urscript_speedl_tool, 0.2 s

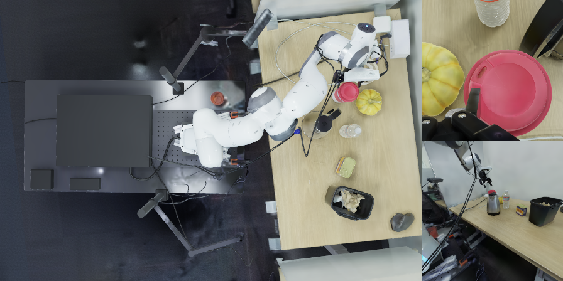R 580 1776 244, 7 83 -56, -100 6 -4, 88. Camera 1997, -2 100 0, 100 2 0

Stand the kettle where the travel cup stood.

speedl(in_tool([0.088, 0.038, 0.020, -0.20, -0.36, 0.58]), a=5)
rq_move(0)
